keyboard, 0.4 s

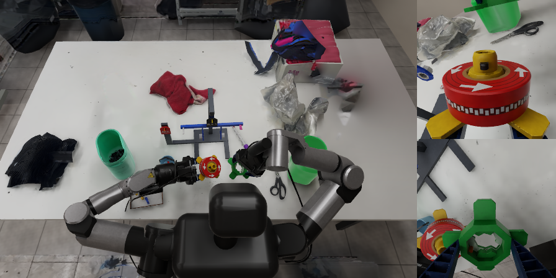R 120 951 424, -27 93 23, 73 35 -58, 62. L -19 1033 461, 89 34 30, 15 41 -90, 44. Camera 1157, -1 86 51, 100 1 0

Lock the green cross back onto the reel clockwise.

R> a22 r1 w4 i9 q21 l2 x16 L> x24
